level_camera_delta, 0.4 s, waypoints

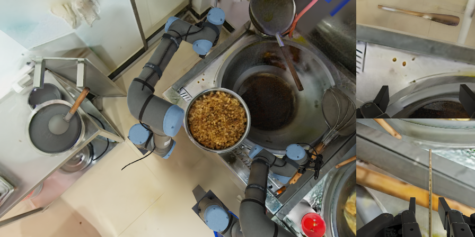R 730 1243 -25, 61 77 -21, -33 0 -94, 31. L 167 1113 602, 1 100 0, 58 -1 81, 87. Camera 1380, 0 98 19, 100 0 0

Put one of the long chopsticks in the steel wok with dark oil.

R486503500501500506499 L500500500500500500501
